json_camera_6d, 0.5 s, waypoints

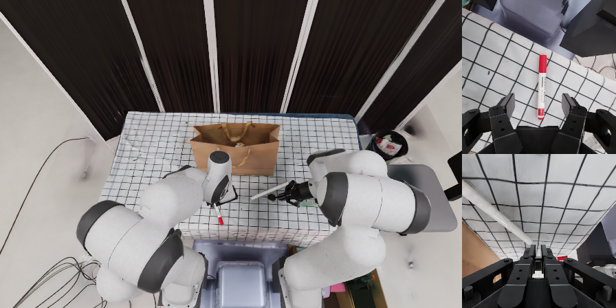R 239 201 1143, -73 34 60, 0 87 -50, 7. L -49 218 1102, -3 64 77, -92 28 -27, 60. Camera 1182, -1 -50 -86
{"right": {"position": [0.239, 0.201, 1.143], "rotation": [0.687, 0.365, 0.629, -0.002, 0.866, -0.500], "gripper": 0.007}, "left": {"position": [-0.049, 0.218, 1.102], "rotation": [0.391, 0.716, -0.578, -0.920, 0.283, -0.271], "gripper": 0.060}}

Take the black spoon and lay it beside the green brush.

{"right": {"position": [0.272, 0.226, 1.175], "rotation": [0.657, 0.375, 0.654, 0.013, 0.862, -0.507], "gripper": 0.000}, "left": {"position": [-0.057, 0.224, 1.104], "rotation": [0.349, 0.732, -0.585, -0.933, 0.210, -0.294], "gripper": 0.060}}
